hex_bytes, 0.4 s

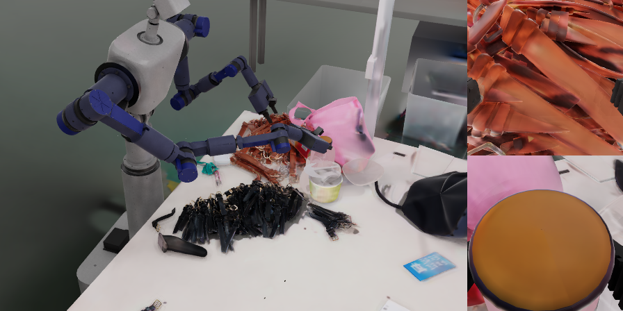R 354 1132 1736, 70 54 47, 56 -1 -83, 60. L 173 1180 2038, 50 85 -16, -30 0 -95, 82. Camera 1301, 0 56 83, 100 0 0

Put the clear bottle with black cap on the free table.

9308077407FD8067FF730800800800800800800000
